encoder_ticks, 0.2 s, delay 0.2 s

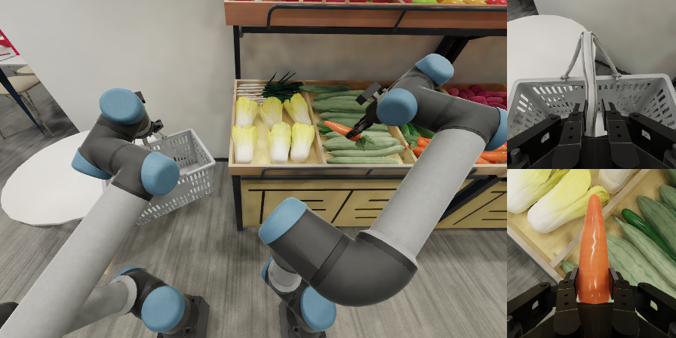R joints -225 -95 70 -75 -66 -88, 486 -407 412, 40 18 -90, 68 -72 16, 33. L joints -206 -117 96 -99 -55 -48, 447 341 421, 61 35 -71, 52 -85 3, 17. Camera -102 -26 827, 69 -2 -72, -1 -100 2
-512,965,2849,1194,1295,1043,33,-296,721,3139,924,1428,1498,17

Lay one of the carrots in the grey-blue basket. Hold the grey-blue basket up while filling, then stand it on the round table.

-348,951,2843,1246,1300,1026,0,-348,685,3152,913,1399,1553,0
